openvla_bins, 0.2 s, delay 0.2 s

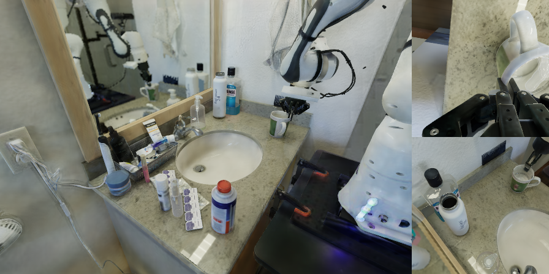R 389 -89 931, 1 78 62, -90 -26 34, 7. Camera 499, -1 -86 -51

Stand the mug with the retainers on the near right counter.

128 128 128 128 128 128 0
